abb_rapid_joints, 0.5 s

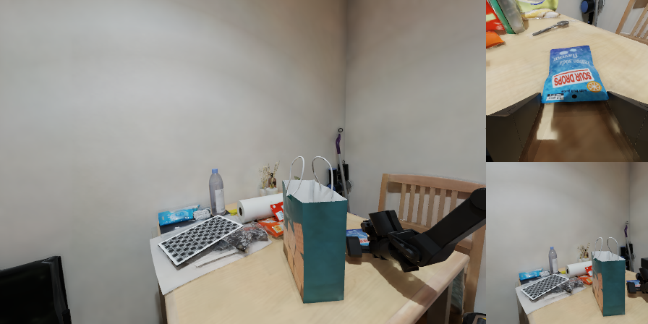R joints -23 131 71 28 18 12, 495 -273 16, 61 -61 -51, -71 -71 -1, 81. Camera 257 411 434, 81 -57 -15, -58 -81 -6
MoveAbsJ [-23.4,130.8,70.7,27.6,18.3,11.7], vmax, fine, tool0;
g_MoveTo 80.9;

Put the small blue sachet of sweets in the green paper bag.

MoveAbsJ [-23.2,125.8,70.9,22.4,18.9,2.9], vmax, fine, tool0;
g_MoveTo 70.6;
